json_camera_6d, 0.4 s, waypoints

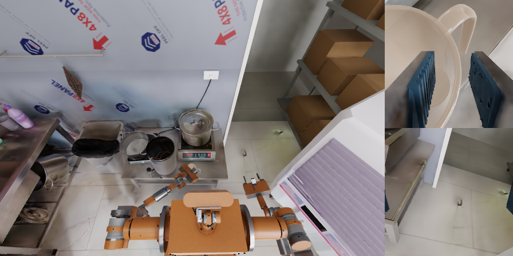R 438 366 1234, -1 -48 88, 95 -28 -14, 88. L 21 386 1444, 46 12 88, 65 63 -42, 25. Camera 1488, -1 -62 -78
{"right": {"position": [0.438, 0.366, 1.234], "rotation": [-0.313, -0.831, -0.459, 0.950, -0.279, -0.144], "gripper": 0.088}, "left": {"position": [0.021, 0.386, 1.444], "rotation": [0.601, -0.770, -0.211, 0.655, 0.627, -0.423], "gripper": 0.025}}

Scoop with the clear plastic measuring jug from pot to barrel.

{"right": {"position": [0.436, 0.367, 1.235], "rotation": [-0.313, -0.832, -0.457, 0.950, -0.279, -0.143], "gripper": 0.088}, "left": {"position": [0.010, 0.379, 1.407], "rotation": [0.535, -0.816, -0.219, 0.727, 0.576, -0.374], "gripper": 0.026}}
